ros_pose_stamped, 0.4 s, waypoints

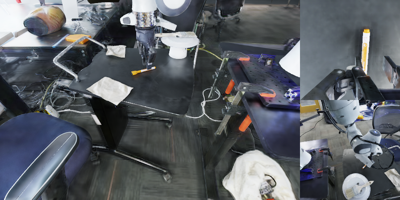R 526 -109 36, -3 0 -100, -55 84 1, 36. Camera 438 463 377, 10 -71 -70, -99 -13 -1
pose: {position: {x: 0.5262, y: -0.1087, z: 0.0359}, orientation: {x: 0.286, y: -0.958, z: -0.004, w: 0.012}}
gripper: {position: 0.0362}

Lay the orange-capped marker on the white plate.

pose: {position: {x: 0.5386, y: -0.1085, z: 0.0151}, orientation: {x: 0.281, y: -0.960, z: -0.002, w: 0.001}}
gripper: {position: 0.0365}
